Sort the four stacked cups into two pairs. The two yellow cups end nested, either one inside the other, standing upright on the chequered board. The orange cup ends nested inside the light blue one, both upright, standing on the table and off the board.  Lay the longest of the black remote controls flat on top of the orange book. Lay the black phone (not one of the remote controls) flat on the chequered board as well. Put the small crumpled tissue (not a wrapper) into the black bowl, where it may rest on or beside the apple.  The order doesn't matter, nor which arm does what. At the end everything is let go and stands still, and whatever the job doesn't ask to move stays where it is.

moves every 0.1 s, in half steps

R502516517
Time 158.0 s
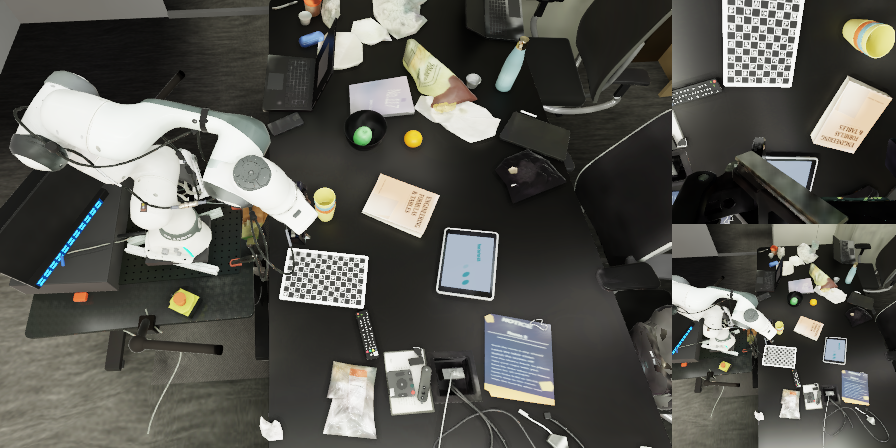C562 R480750387524595520502479598088e350679412

R504530531
R508550552499498502500
R511562567496498502500
R514568574495498504500
R512570575495498504500
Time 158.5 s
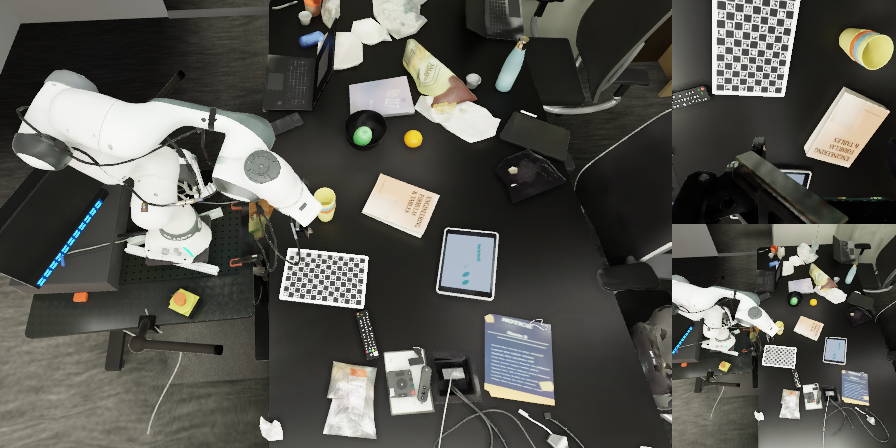C562 R481759396520596519499481598088e352679413

R512568573495498504500
R512568573495498504500
R510548553
R510550553495500504500
R511552554495500504500
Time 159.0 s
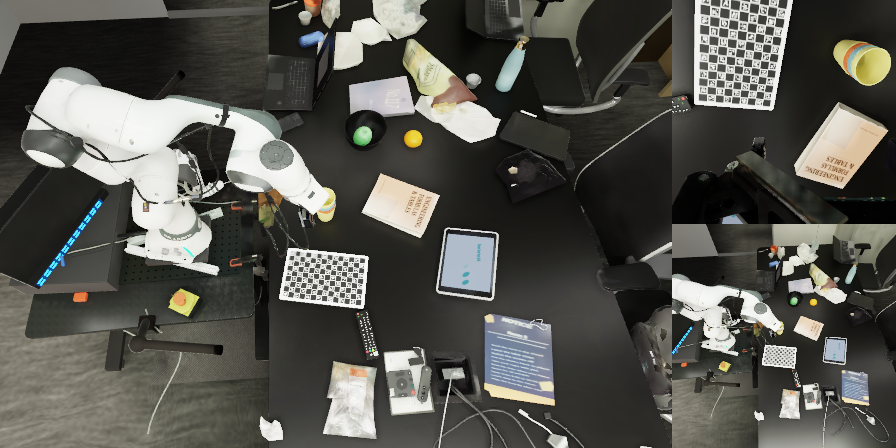C562 R482770407517597516496484599088e356678413

R511560564493498502500
R511548551
R511552554495500504500
R511554554495500504500
R512562563495498504500
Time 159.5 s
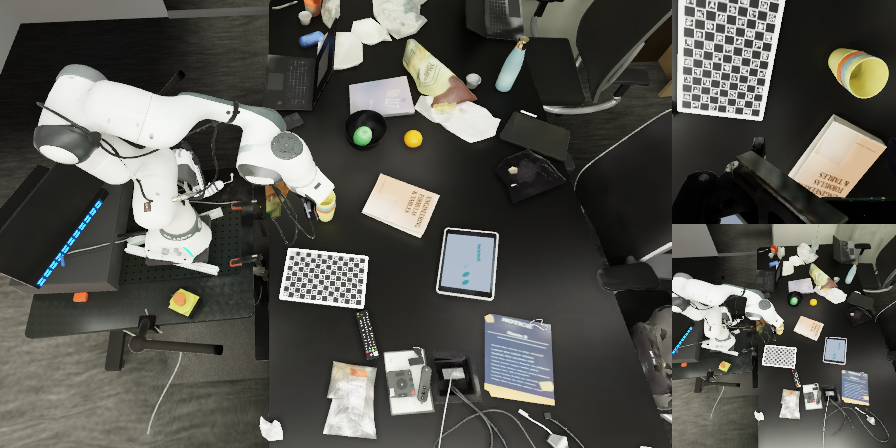C562 R483780418513598513494487599088e361676415

R511550551
R511552554495498504500
R511554557495500504500
R513562565495498504500
R512550553
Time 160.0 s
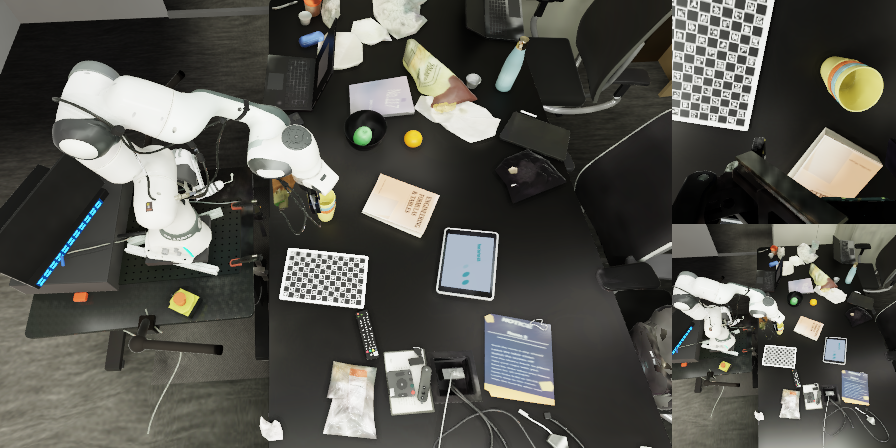C562 R484789427510599511491490599088e369676416

R511554554495500504500
R513556555495500504500
R514562564494498505500
R514548551495498504500
R516552551495498504500
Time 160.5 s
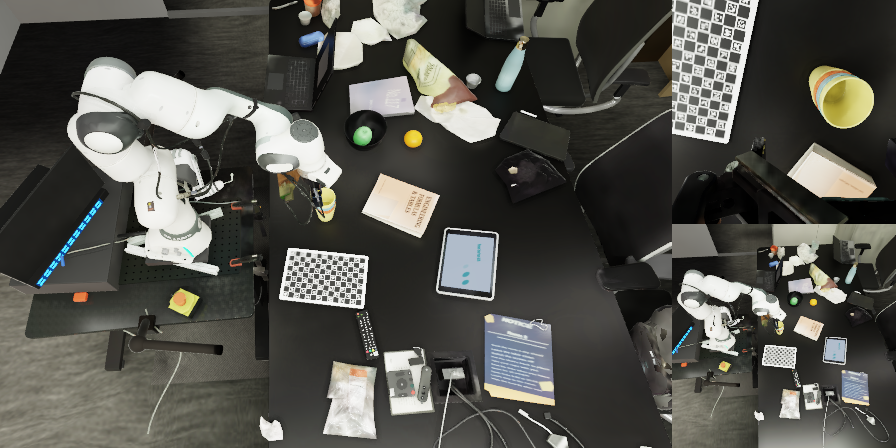C562 R484801438506600508487493599088e379676420

R521556552493498502500
R523564558492498504500
R522552547493500502500
R522558547493498502500
R523562546492498504500
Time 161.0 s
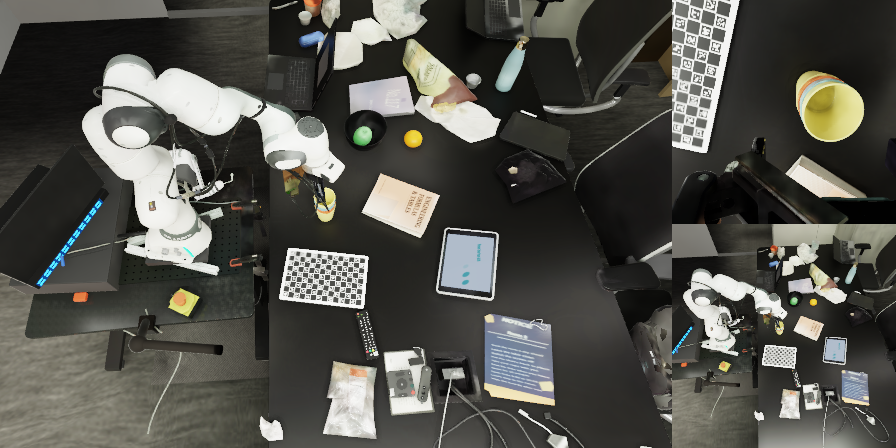C562 R485810447503600505485495599088e388677423

R522570550492496504500
R521556542493498502500
R520560536493498502500
R521558529494500501500
R519556525494500501500
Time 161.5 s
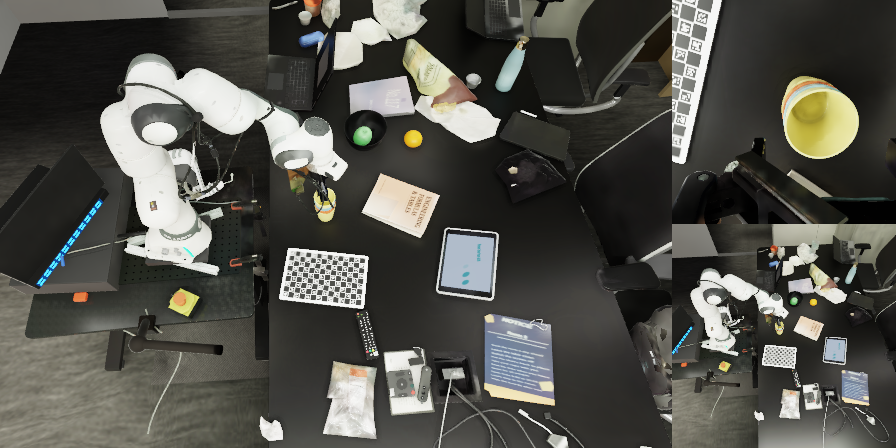C562 R486823454500600502482498598088e400681428

R517552523
R516544522496500499500
R517530518
R516524512
R514518508
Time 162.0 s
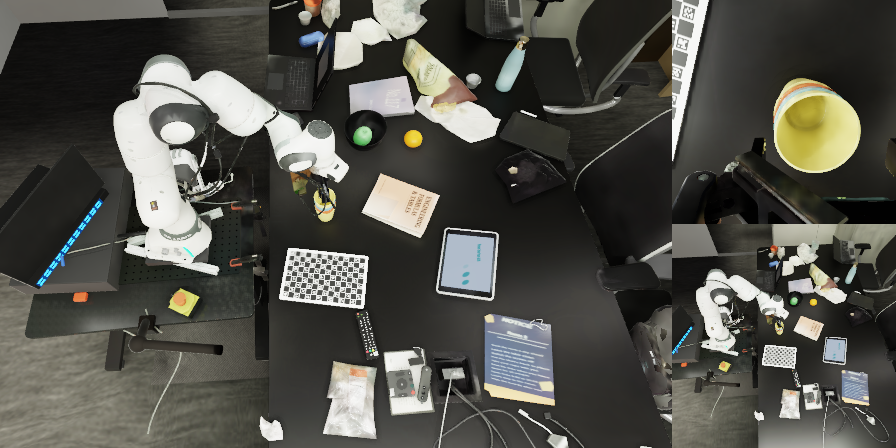C562 R487830456499600501482499598088e407683430

R512518507
R511518506
R511520506
R511520506
R512516507
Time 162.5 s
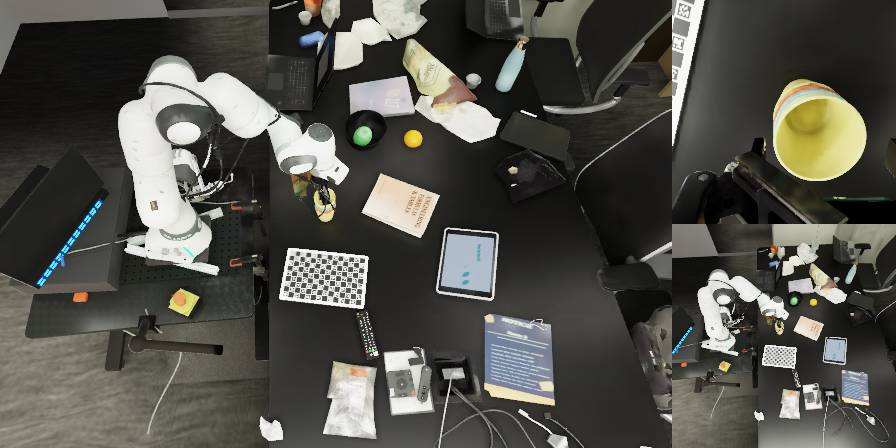C562 R487833457499600501482499598088e410685431

R512510507
R511504506
R511500506
R511498506
R508498506
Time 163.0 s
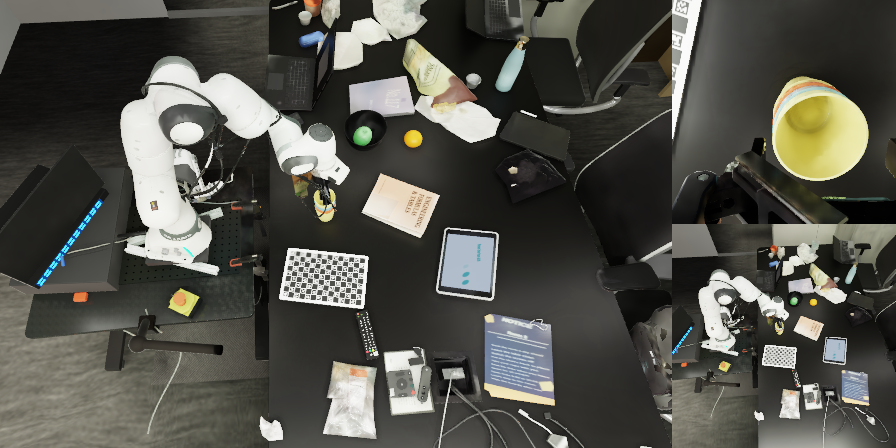C562 R488834457500600500482500598088e411686432

R505500504
hold
hold
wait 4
R500514497
R500524497
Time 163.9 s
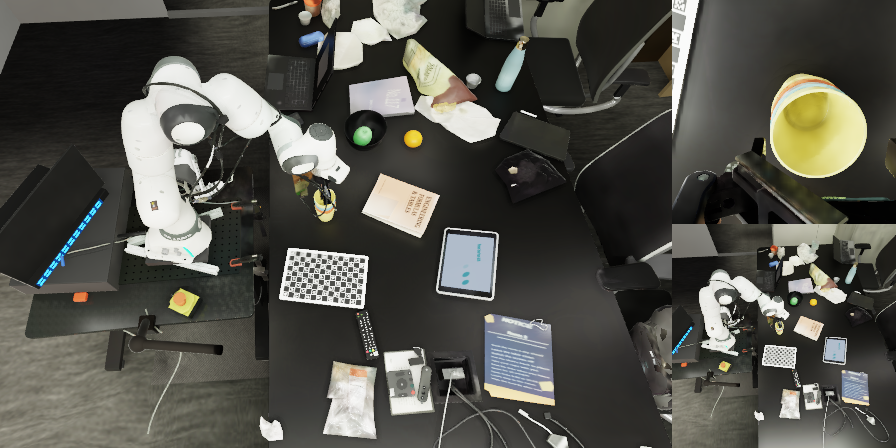C562 R489835458501600500482500598088e412686432

R500528497
R500530497
R501528496
R502524497
R502522497
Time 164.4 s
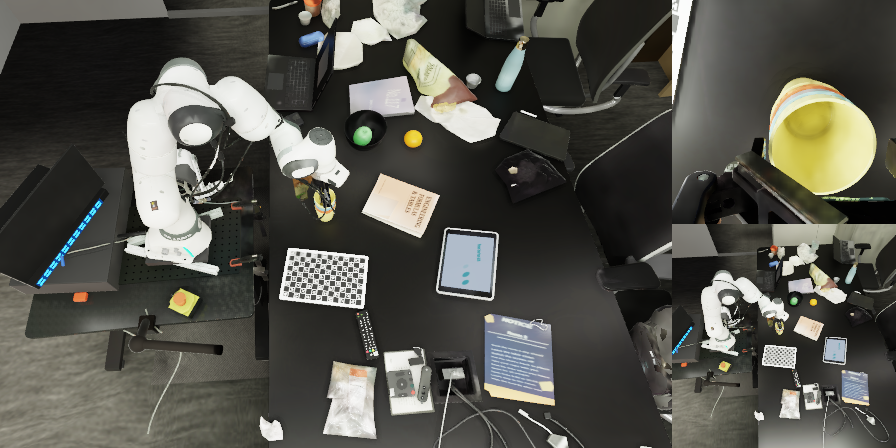C562 R488840458500600500482500598088e415688433

R504520495
R504520495
R504518495
R504512495
R504506495
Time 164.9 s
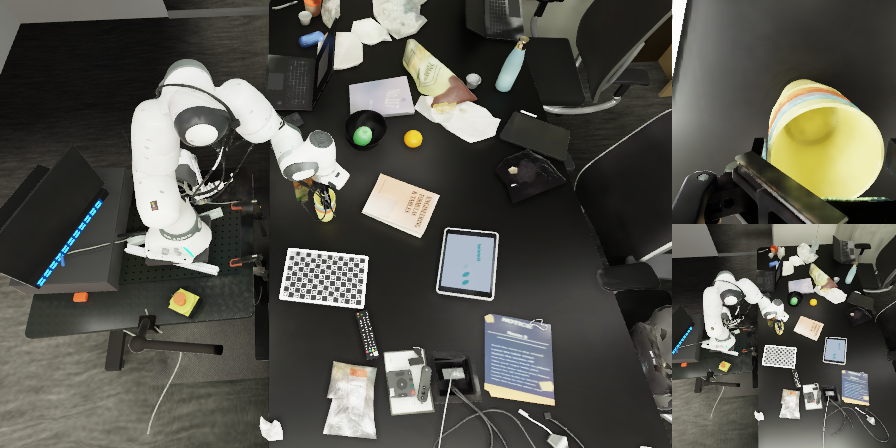C562 R488843458500600500482500598088e417690434

R504502495
R502500494
R502500494
R502500494
R501500496
hold
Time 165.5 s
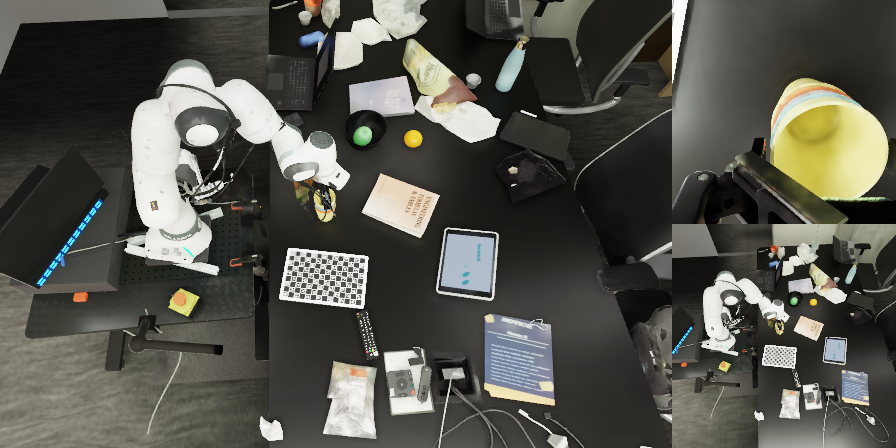C562 R489843457500600500482500598088e418690434

R498500499499500502460
R498498499499500502460
R498498499499500502460
R498500499499500502460
R497500500499500502460
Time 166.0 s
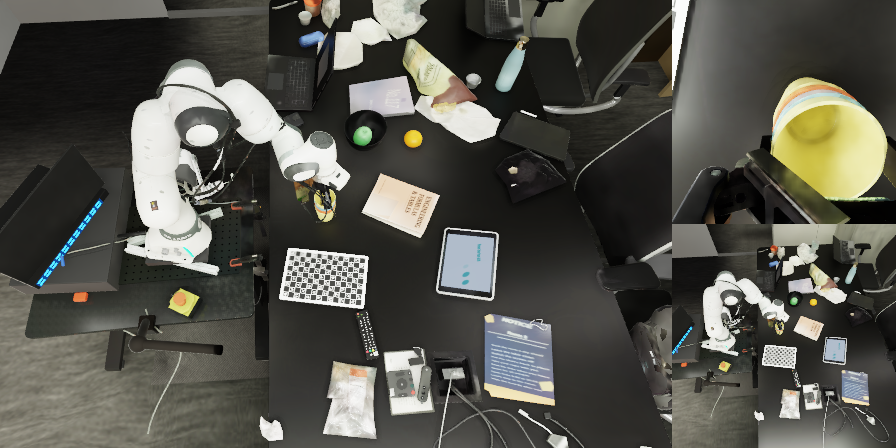C562 R489843457501600500482500598078e418690434

R497500500500500503460
R493476499
R488454499498500506490
R488408499
R490366500
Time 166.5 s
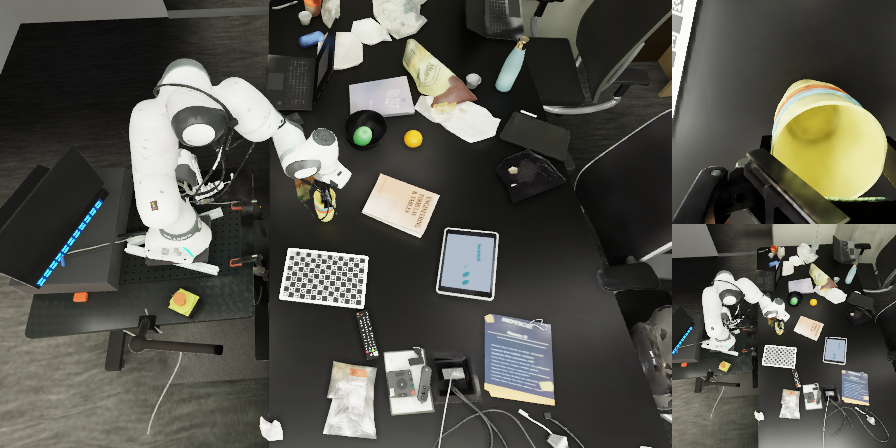C562 R489839457498600499482501598078e415688433

R500368474
R505386448503502500490
R506418431
R509460416
R513490411504498501490
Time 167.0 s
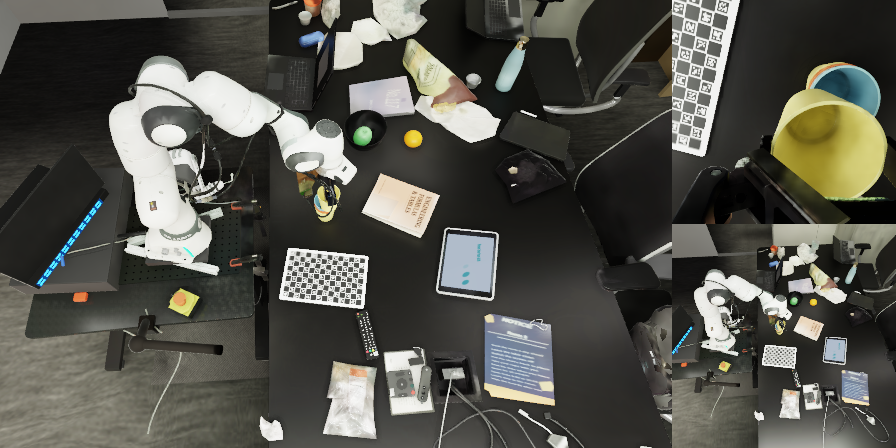C562 R493823448499600498485502599078e405682428

R516508414
R512510439504498501490
R517518442
R526524444
R536528434506498499490
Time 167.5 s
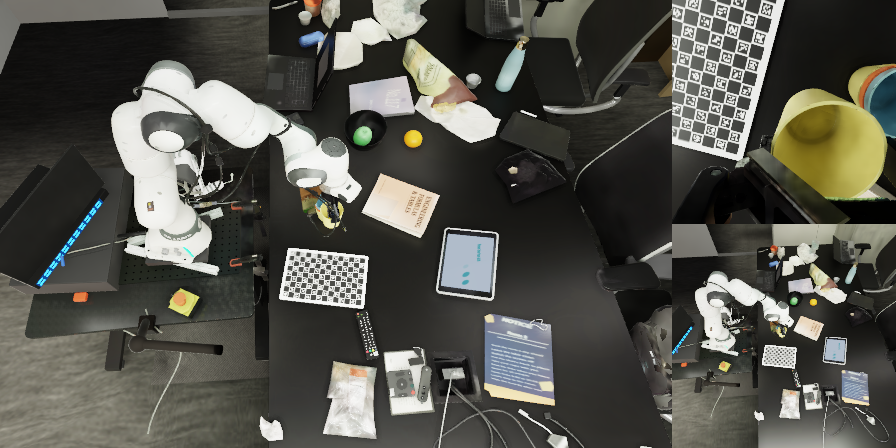C562 R495825432497600497486503599078e407683425

R533526447507500498490
R536530444505500496490
R540532442506500495490
R543534435506498495490
R536528447508498496490
